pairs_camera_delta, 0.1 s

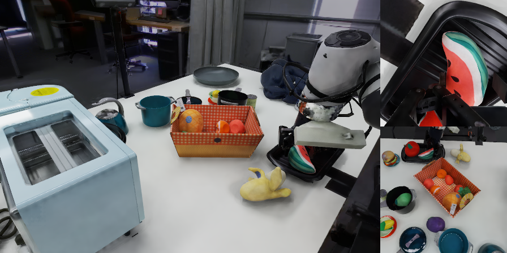R 308 78 674, 7 70 71, -98 -7 16, 64. Camera 454, 0 -86 -52

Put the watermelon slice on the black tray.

position x=+1 y=-3 z=-2 rotation rx=+0.0 ry=-0.1 rz=+0.0 grip=-1
